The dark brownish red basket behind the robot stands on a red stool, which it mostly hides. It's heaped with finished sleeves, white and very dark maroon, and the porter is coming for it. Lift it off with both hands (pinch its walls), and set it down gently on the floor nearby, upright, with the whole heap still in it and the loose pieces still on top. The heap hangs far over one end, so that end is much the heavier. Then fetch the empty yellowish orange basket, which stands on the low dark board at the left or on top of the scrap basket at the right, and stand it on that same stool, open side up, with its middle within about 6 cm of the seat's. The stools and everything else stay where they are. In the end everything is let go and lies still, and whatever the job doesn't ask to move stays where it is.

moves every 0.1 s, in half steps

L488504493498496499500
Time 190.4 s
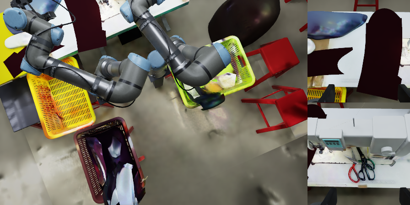C586 R469737422482590541591499542087 L349731369481587545591499542088

L456518476496484494500
L407540447490466487500
L362562412486448482500
L335580372482434476500
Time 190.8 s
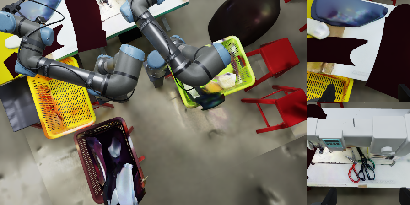C586 R469737422482590541591499542087 L332739358479592534579495561088

L325594331481424471500
L334606292481416467500
L354614257482412463500
L387618233483410461500
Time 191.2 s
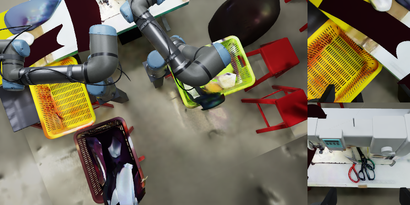C586 R469737422482590541591499542087 L303758319487598513535492593088

L439578324489442474500
L466574322490444477500
L486580304491440473500
L500606240490420464500
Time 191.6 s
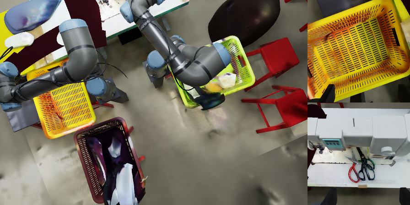C586 R469737422482590541591499542087 L296774282502600504494496600088

L526594276491430467500
L542578315494442472500
L541560361495458479500
L531536415498474489500
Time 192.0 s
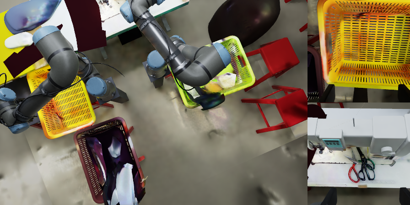C586 R469737422482590541591499542087 L303788248518598504458504591088

L514516465498490495500
L505504491
L500502500
hold
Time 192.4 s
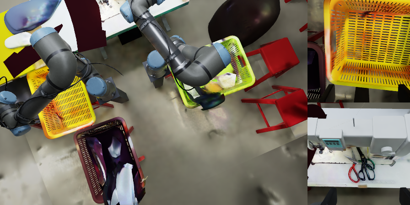C586 R469737422482590541591499542087 L304789247518598504458505591088

hold
L493506480499494502500
L482520424496478505500
L471540343490456509500
L475564261482434512500
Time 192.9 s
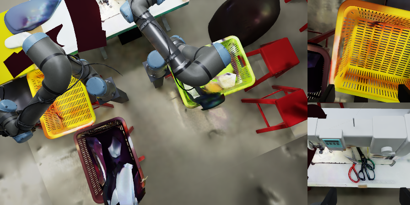C586 R469737422482590541591499542087 L300793229514599502442506581088

L501586194477418515500
L514562287484444509500
L550574264483438511500
L596594224479424511500
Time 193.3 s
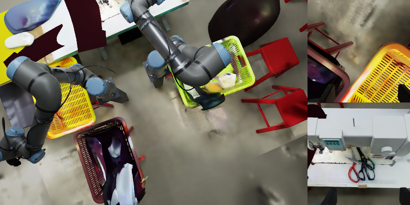C586 R469737422482590541591499542087 L305807184507600495414509550088

L591584254483432511500
L625590272481434510500
L668602267479430511500
L654590296482438508500
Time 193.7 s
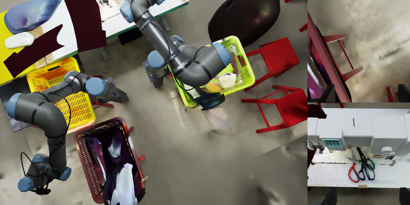C586 R469737422482590541591499542087 L330825137505599484400506504088

L659584339484446507500
L669582357484446507500
L653574377485452505500
L615554424490466503500
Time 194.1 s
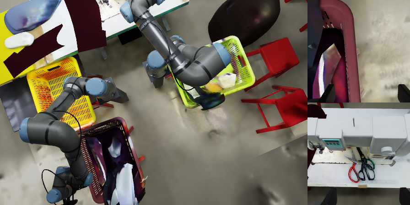C586 R469737422482590541591499542087 L357838114508597478403502474088

L576534454493480502500
L564528463495484502500
L514506491
hold
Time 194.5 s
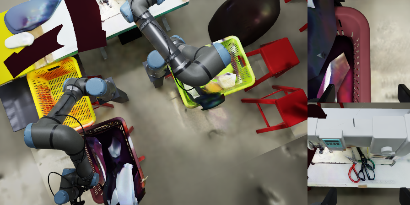C586 R469737422482590541591499542087 L365842109509597476406500467088

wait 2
R496500499
R485500494500494500500
R467498485500488500500
R449498476500480500500
R432496465502474501500
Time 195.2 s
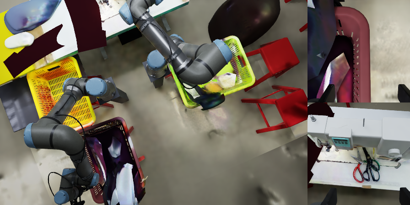C586 R461736418478589539586499551087 L365842109509597476406500467088

R419496454502468501500
R407496440502464501500
R401496429502458501500
R397496417502454501500
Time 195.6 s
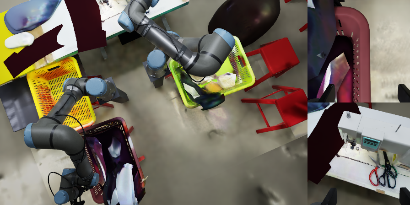C586 R446735408469589534573499569087 L365842109509597476406500467088

R396496402502450501500
R398496387502446501500
R403496374502444501500
R411496365501440503500
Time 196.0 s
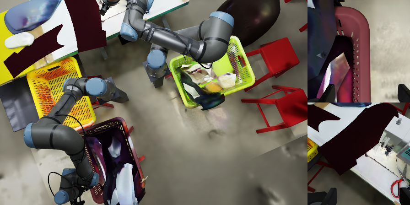C586 R427735387459588523545498589087 L365842109509597476406500467088

R420496353501440503500
R433496345501436503500
R447496338501436503500
R463498336501434503500
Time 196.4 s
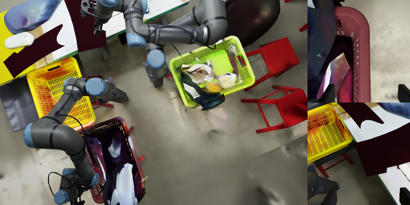C586 R415734359452587505507498600087 L365842109509597476406500467088

R479498333501436503500
R493498334501436503500
R508498340501436503500
R521498347500438504500
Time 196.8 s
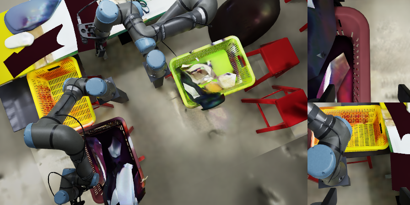C586 R414733329452586485466497594087 L365842109509597476406500467088

R534498357500438504500
R543500367499442504500
R551500380499444502500
R555500391499448502500
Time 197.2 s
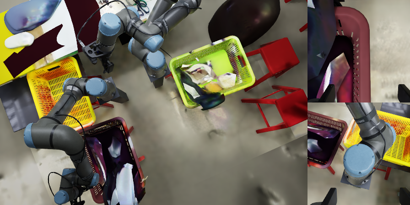C586 R422733305459585468435497576087 L365842109509597476406500467088

R559500403499450502500
R558502415499454502500
R558502428499460502500
R553500441499464502500
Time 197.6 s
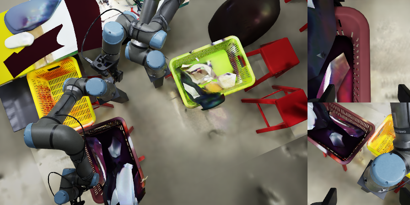C586 R433733289468585457416496554087 L365842109509597476406500467088

R547500452499470502500
R537500465500476500500
R529502475500482500500
R516502487500490500500
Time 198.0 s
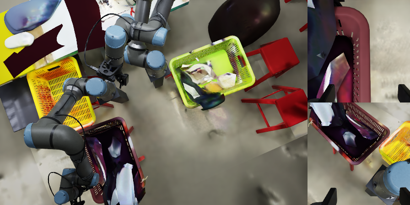C586 R439733283474585453409496542087 L365842109509597476406500467088

R507500492
hold
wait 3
R500500496
R499500480503496499500
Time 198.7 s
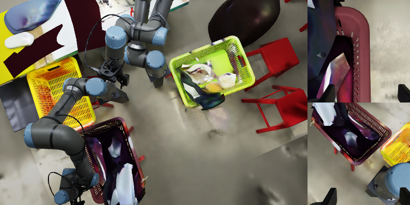C586 R439733282475585453409496540087 L365842109509597476406500467088

R498504456506492500500
R495508429509488499500
R495514408511486498500
R492522388514482497500
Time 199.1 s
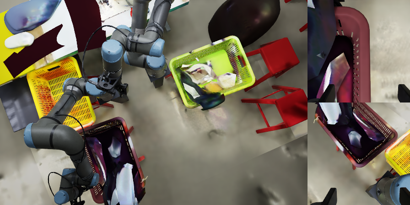C586 R438736266480588457405494532087 L365842109509597476406500467088

R492534370516478498500
R492548353518476498500
R494566343519474496500
R495584335521472495500
